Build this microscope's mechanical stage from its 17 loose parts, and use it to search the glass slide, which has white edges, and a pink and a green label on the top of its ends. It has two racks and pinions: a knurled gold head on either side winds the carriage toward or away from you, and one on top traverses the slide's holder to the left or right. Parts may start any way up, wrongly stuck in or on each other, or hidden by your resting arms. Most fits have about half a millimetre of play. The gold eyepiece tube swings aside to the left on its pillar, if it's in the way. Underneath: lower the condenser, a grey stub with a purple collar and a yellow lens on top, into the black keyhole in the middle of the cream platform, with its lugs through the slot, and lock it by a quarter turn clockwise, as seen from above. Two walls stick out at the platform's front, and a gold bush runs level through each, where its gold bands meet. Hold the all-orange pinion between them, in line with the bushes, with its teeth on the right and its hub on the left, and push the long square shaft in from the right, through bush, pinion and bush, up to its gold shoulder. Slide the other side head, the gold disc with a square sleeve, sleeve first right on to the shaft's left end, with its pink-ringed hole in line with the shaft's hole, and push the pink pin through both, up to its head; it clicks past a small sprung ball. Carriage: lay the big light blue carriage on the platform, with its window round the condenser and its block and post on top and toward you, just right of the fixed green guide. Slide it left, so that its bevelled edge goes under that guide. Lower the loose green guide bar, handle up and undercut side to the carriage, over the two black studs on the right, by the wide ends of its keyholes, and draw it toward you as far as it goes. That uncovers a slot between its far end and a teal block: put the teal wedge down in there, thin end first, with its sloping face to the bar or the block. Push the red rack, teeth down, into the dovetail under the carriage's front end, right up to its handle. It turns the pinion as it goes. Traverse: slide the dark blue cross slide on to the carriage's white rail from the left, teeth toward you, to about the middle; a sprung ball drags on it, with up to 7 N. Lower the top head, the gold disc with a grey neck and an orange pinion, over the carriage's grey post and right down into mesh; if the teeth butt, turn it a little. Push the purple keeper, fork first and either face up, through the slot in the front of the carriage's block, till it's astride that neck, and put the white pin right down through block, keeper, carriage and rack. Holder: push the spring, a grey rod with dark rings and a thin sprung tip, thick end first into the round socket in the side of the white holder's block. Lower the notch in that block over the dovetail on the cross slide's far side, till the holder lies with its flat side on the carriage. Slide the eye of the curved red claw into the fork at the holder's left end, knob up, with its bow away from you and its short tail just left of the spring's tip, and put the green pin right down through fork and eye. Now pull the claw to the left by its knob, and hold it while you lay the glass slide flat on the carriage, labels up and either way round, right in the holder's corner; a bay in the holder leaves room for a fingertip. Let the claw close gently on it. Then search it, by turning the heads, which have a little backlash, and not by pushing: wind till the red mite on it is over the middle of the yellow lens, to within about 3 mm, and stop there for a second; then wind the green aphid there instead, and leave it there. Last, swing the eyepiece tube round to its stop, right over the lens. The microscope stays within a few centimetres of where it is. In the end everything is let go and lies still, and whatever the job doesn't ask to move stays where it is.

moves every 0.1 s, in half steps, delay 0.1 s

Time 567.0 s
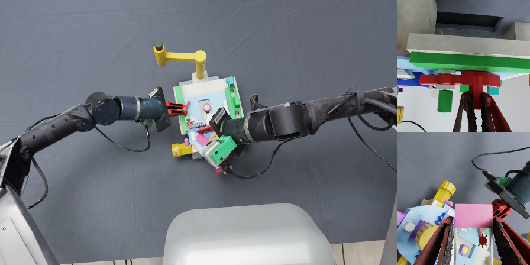C576 R503702299433574507446445563033 L490731326577561517477502597012

R496454522491512491490
R497470514496508496490
R497488508
R500498504
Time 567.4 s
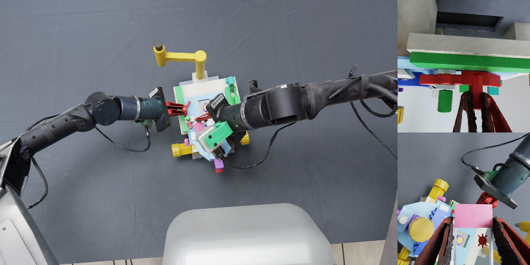C576 R502695302437577507448451569033 L490731326577561517477502597012

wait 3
R499504508496502498490
R496516524490508495490
R493534542484516495490
R490552553478520492490
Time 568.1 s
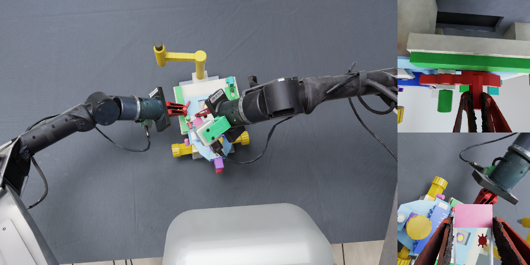C576 R502696306439579507450455574033 L490731326577561517477502597012

R490570557471524490490
R488580557467528488490
R488586551465528488490
R489586541465528490490
